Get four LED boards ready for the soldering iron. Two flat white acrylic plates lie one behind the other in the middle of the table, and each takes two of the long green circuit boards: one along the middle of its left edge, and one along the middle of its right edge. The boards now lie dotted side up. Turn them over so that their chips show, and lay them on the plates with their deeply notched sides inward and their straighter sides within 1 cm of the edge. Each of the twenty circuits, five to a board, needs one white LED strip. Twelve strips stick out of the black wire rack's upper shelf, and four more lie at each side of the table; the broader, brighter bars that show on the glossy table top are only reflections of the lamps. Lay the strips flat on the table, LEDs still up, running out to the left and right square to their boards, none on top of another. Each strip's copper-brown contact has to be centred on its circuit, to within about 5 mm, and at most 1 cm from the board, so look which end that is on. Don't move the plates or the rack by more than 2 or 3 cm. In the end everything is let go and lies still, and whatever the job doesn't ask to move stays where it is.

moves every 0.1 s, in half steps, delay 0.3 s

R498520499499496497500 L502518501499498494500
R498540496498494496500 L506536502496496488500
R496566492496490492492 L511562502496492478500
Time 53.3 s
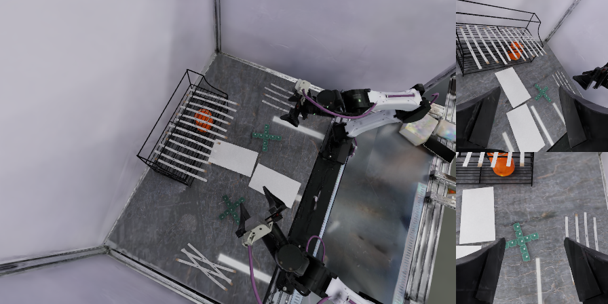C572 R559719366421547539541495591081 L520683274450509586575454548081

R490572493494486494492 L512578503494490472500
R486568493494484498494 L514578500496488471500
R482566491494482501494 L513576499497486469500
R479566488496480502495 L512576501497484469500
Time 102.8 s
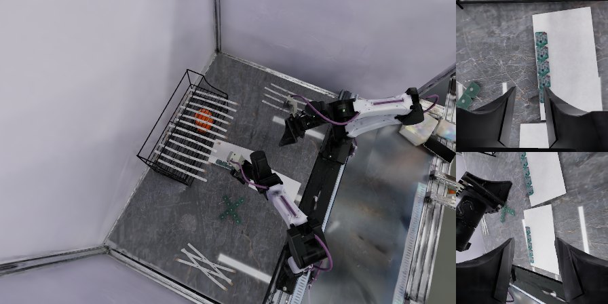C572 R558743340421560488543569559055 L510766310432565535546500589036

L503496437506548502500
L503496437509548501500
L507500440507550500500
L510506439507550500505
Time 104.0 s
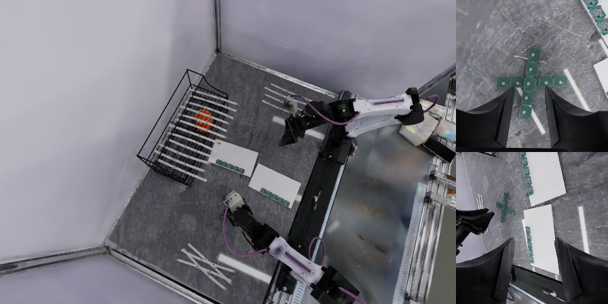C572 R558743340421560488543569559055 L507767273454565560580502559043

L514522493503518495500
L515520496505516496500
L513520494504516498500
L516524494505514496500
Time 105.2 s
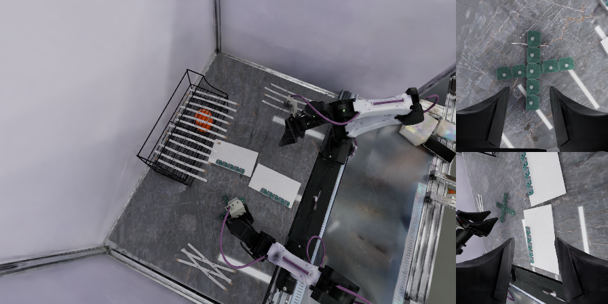C572 R558743340421560488543569559055 L509772267462567564587501550054

L503510502
L500508500
L498504499
hold
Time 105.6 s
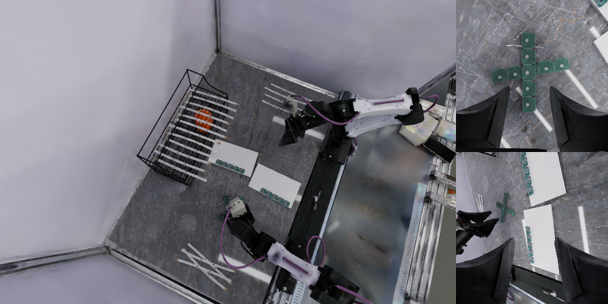C572 R558743340421560488543569559055 L510772268465565567588500547054

hold
hold
hold
L501512498
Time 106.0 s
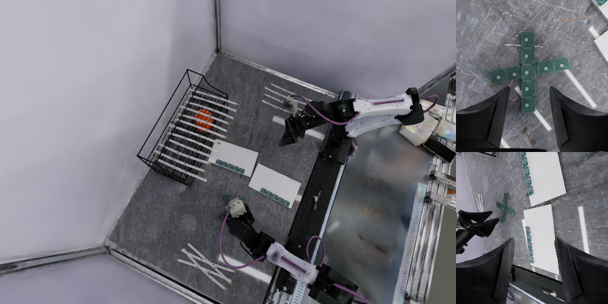C572 R558743340421560488543569559055 L510773268465566567588499547054

L499524497
L501536496500500500489
L498538496499500502489
L494530498501500503492
L492518502501502506500
L491512503503502507500
L493510503504502505500
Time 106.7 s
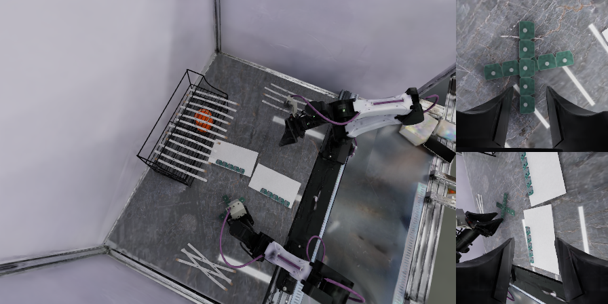C572 R558743340421560488543569559055 L511779267467567566588498547044

L496512502
L496514502
L496512502
L495510504
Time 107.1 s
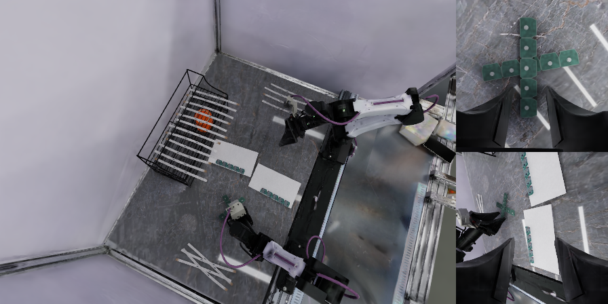C572 R558743340421560488543569559055 L510782267466567566588498547044

L500508500
L503508499
L507508497
L507508497
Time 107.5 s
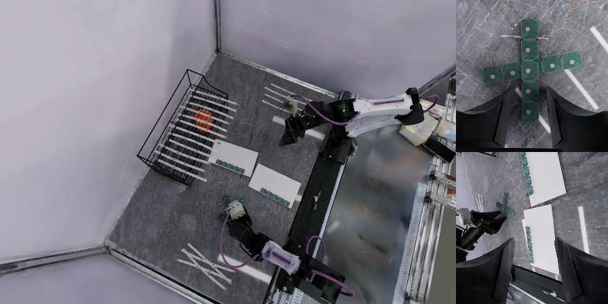C572 R558743340421560488543569559055 L509783268465565568588499547044

L507508497
L507508497
L505508496
L505508496
L507508497
L508508496
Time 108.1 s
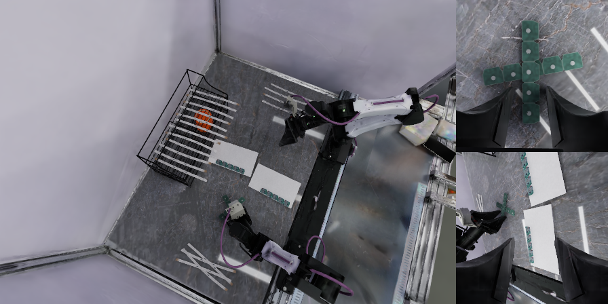C572 R558743340421560488543569559055 L509783268464564568588500547044

L506508494
L506508494
L506508494
R497500493493502503500 L506508494498500496460
R493498486487502506500 L505508496498500496460
R487496472473504511506 L506508494496498495468
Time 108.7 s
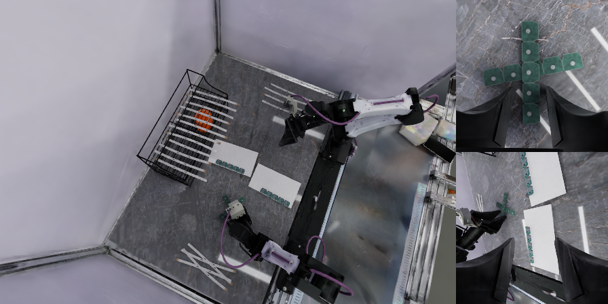C572 R558743340421560488543569559055 L509783268464564568589500546044

R479490459463508516506 L506508494495498497477
R475482447455508520509 L506508494495498497477
R472474441450508524505 L506508494495498497477
R467468442446510527508 L504492493497498498490
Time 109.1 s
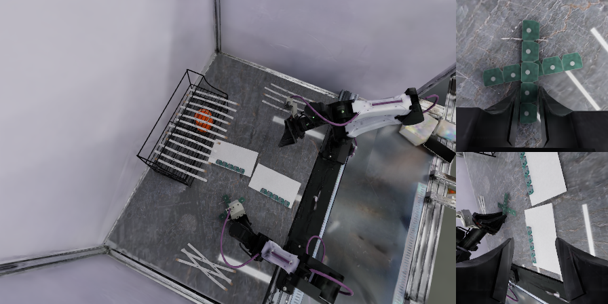C572 R558745339421559487544572554059 L509783268465564568589500546023

R466464443445510528505 L504476493498498499490
R466460443444512530508 L505448496503498499490
R465460445445512528505 L502418501509498501490
R463460447443512527508 L497402519518494498490
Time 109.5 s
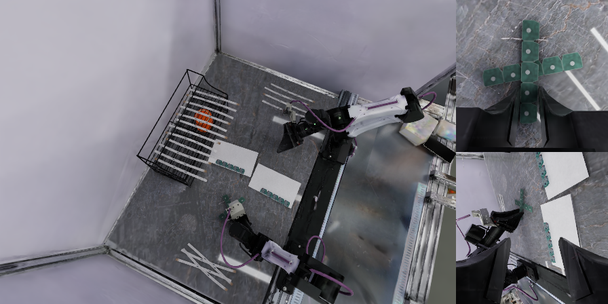C572 R556747331416550479542584535068 L509783268465564568589500546023

R462458453445516528505 L487390537528488497490
R464456464451516527505 L485394558538484490490
R470454473459516525500 L493402568544480481490
R473450489470514523500 L498406575549478477490
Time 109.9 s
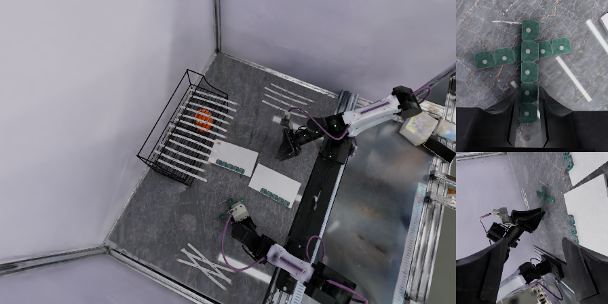C572 R554747322412538470536593512077 L515779265469569565588494548023

R479454498482510519500 L502402583552478477490
R486464503488508514500 L499396588555476479490
R491478503494506508500 L496390589558476478490
R493486503497504505500 L492386591559474480490
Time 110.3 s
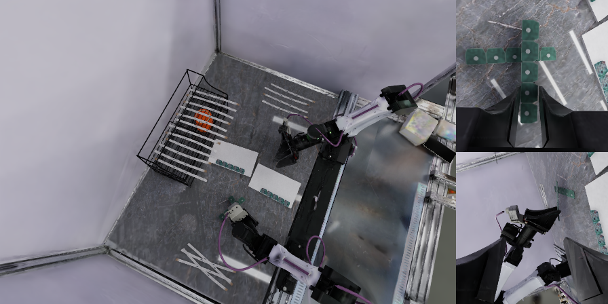C572 R551745317409527469530595495080 L518776268472568568579476557023

R493490503499504504500 L492386591559474480490
R494492501 L495384590561474481490
R496494499 L498384590561474481490
R498496499 L500386587561474481490
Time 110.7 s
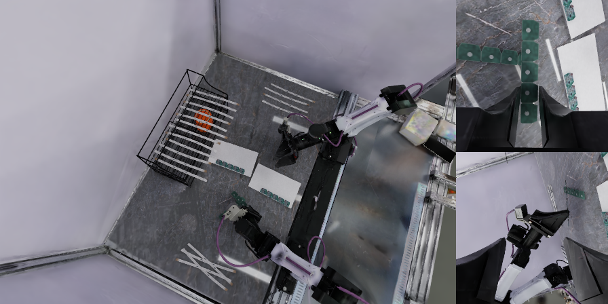C572 R550743317407522470526596491080 L523772274475564573563454563023

L503392582559474480490
L502396576558472478490
L502396573558470478490
L500392575559468477490
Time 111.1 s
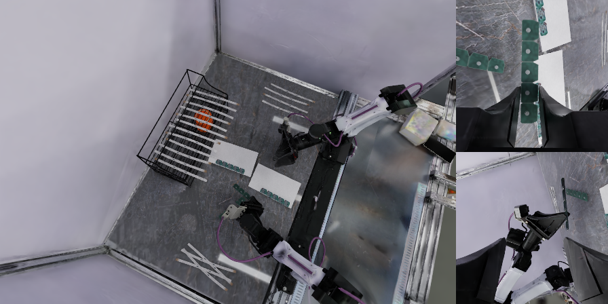C572 R549742317407521471525596491080 L526766283475556579544434561023

L502392573559468477490
L502388573560468475490
L500388572560466475490
L501390570560466475490
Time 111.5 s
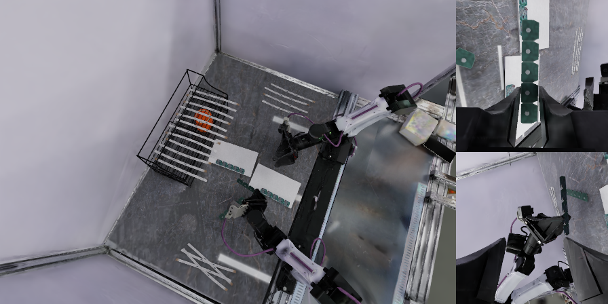C572 R549742317407521471525596491080 L531763290474550583523420555023

L499394567559466477490
L492400552552472484490
L488400547549474487490
L487400542550478490490
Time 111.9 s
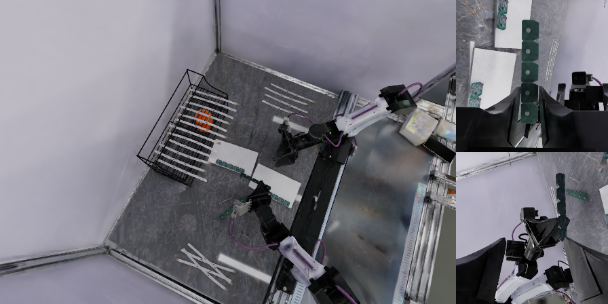C572 R549742317407521471525596491080 L536758297471543586501411545023

L494404542546480492490
L496408538545484494490
R498496499 L494408534543486497490
R498496499 L491410532542486499490
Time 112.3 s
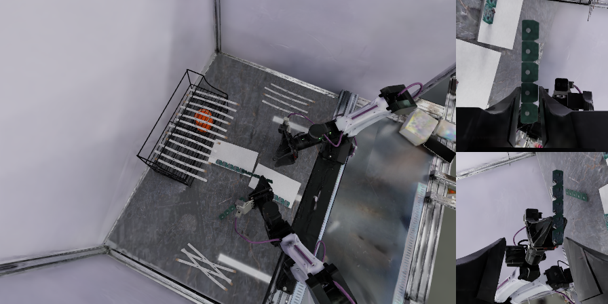C572 R549742317407522471525596491080 L537756301466538586486408536023

R498496499 L493412532540486498490
R498496499 L498410532540488498490
R498496499 L496412528538490501490
L491414525535492504490
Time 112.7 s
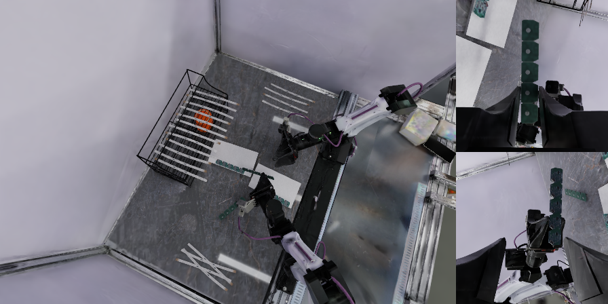C572 R550742317407522471525596491080 L538754304464536586478407529023

L488414521533494508490
L491416521532496509490
L491416521532496509490
L491416521532496509490
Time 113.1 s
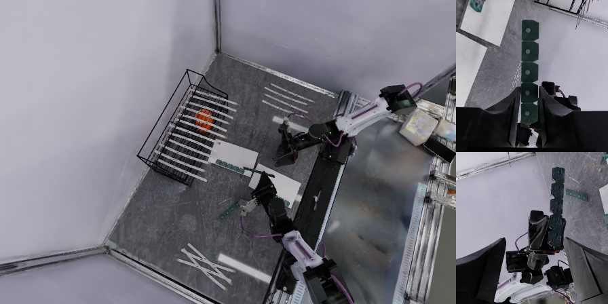C572 R549742317407521471525596491080 L538754305462535586473407526023

L494420520529498510490
L493428517527498511490
L496436514523500508490
L495446511519500508490
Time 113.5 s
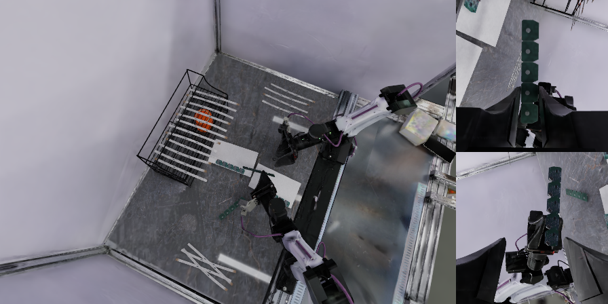C572 R549742317407521471525596491080 L538752306461532586473406522023

L496460509513500506490
L498476506508500503490
L501494503
L500506500
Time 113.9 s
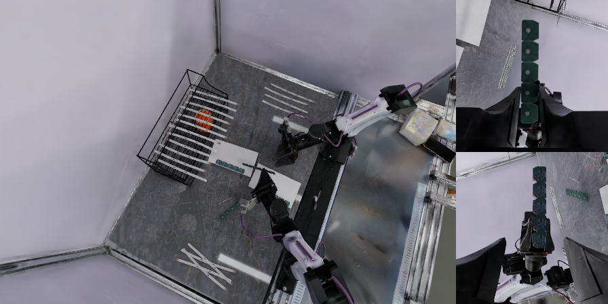C572 R549742317407521471525596491080 L538745307459523588475404514023

L501508498
L501508498
L501508498
L501508498
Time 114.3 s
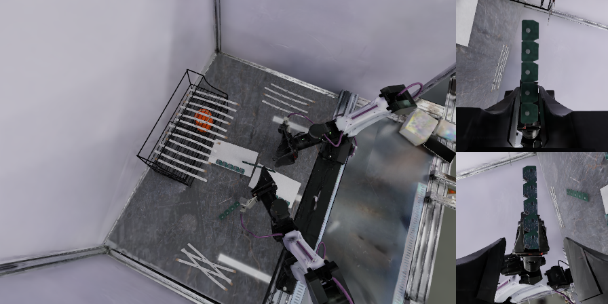C572 R549742317407521471525596491080 L537742308459520589477403510023

L501508498
L501508498
L501508498
L501508498
R499498494 L501508498
R497498491499498502500 L501508498
R492494480499496502500 L501508498
R489492476501496503500 L501506498
R492488480 L500506500
R491488482 L500504500
R489492488501502503500
R491496492
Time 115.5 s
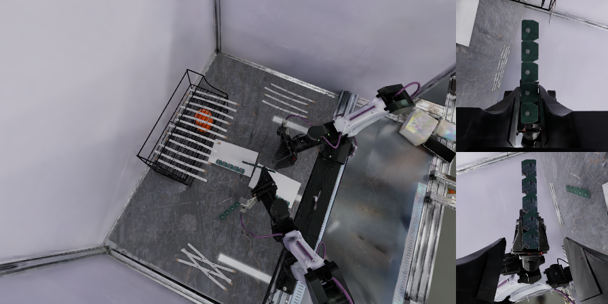C572 R548742314408521468525596492080 L537743308459520589476403511023

R492496494
R491496496
R488498492
R488498492
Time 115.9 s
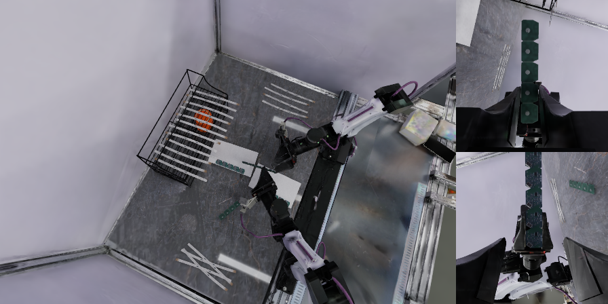C572 R548741311408521466525597492080 L537743308459521589476404511023

R492498494
R492496497
R493496503
R494498506
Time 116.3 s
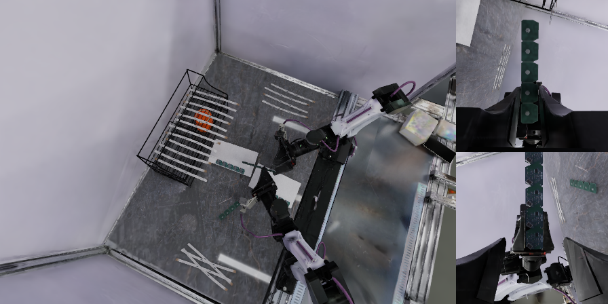C572 R547741308408521466524597493080 L537743308459521589476404511023

R494498508
R496498507
R496500507
R497500505
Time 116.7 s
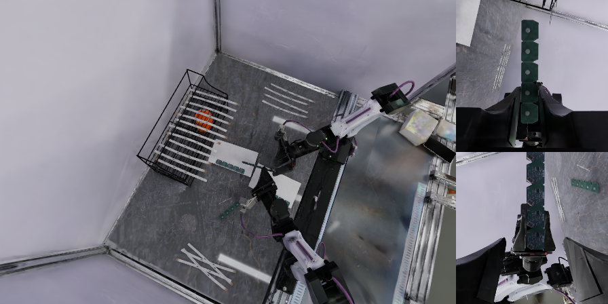C572 R546740308408520466524597493080 L537743308459521589476404511023

R498500503
hold
hold
hold
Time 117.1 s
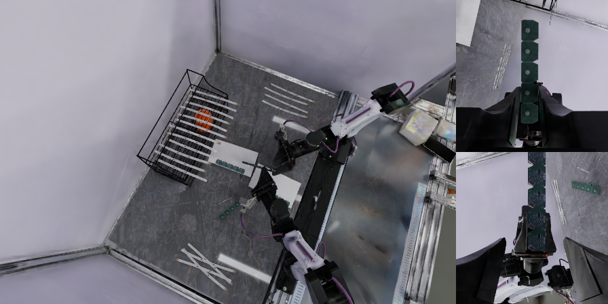C572 R546740308407520468524597492080 L537743308459521589476404511023

hold
R501500498500498500460
R500500500500498500460
R500500500500498500460
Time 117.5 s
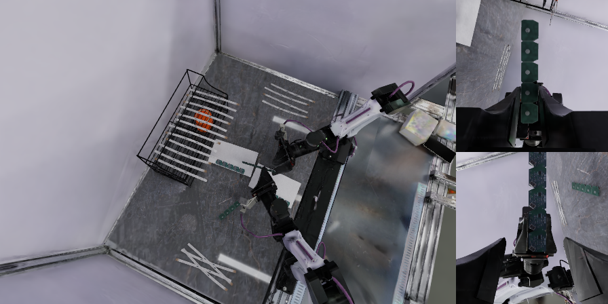C572 R546740308407520469523597492080 L537743308459521589476404512023

R500500500500498500460
R500500500500498500462
R500496500499498502478
R500496500499498502478
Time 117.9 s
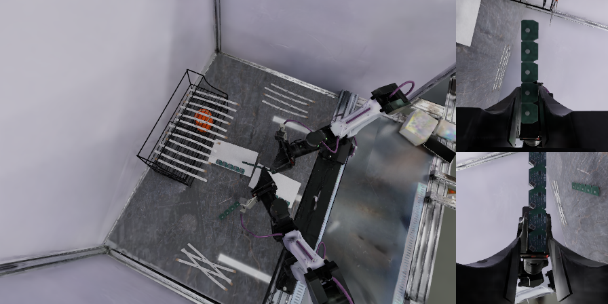C572 R546740308407520468524597492030 L537743308459521589476404511023

R501496498499498502478
R501496498
R501496498
R501496498 L500502500499500502528
R501496498 L500502500499500502528
L500502500499500502525
hold
R499506504
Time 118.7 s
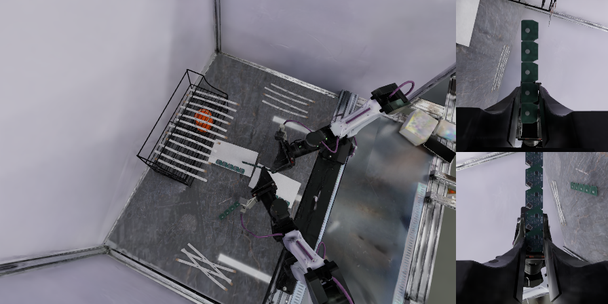C572 R546740308407520468524597492023 L537743308459520589476404511035

R498506506
R498506506
R500506507 L498500492
R501506510 L494500484
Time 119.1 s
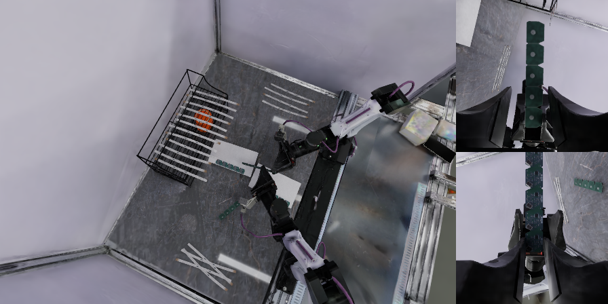C572 R546739307408519466523597491023 L537743308459521589476404511049

R506508513 L486500467497500501505
R509508516504502498490 L481502453496500499505
R516514513512500496490 L476514446484496499505
R522524507520498492490 L481530449472494498500
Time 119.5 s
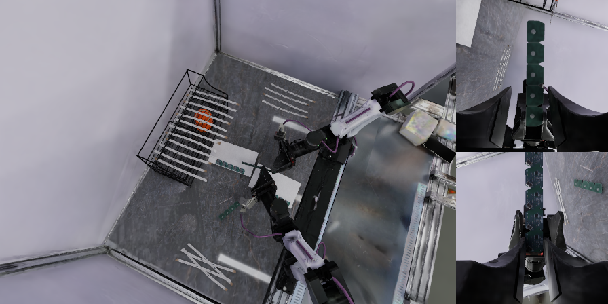C572 R546739308408519467523597491023 L537743308459521589476404512050

R528542502533496486490 L484550456459490497500
R531556497544496481490 L481558461449486497500
R534562492555496479490 L472552462446482498500
R535560487559496480490 L462544463445476499500
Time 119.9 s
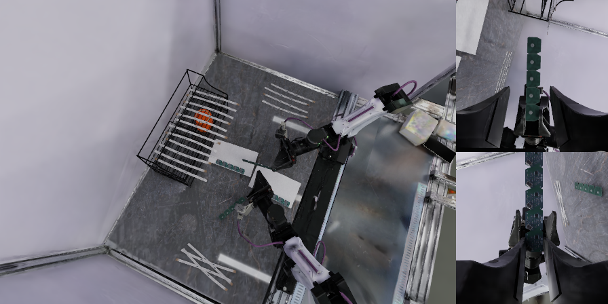C572 R547738310407519468522597494023 L532743301455525586477404516054

R533560491562496479490 L461544457444474501500
R533562498564498480490 L462548453441474502500
R533566501567498480490 L461550450441474502500
R535566502567498480490 L463556451440474500500
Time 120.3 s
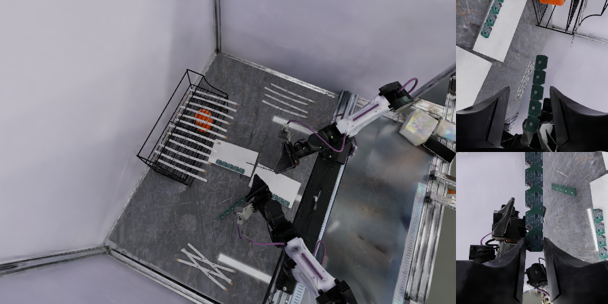C572 R551744308410533470530594515023 L530749298451544575474410536054

R534568503569500479490 L464556449440474500500
R533572508570500477490 L467552449438474502500
R535570512570500477490 L467546449440474503500
R536568514571500480490 L466542446440474503500
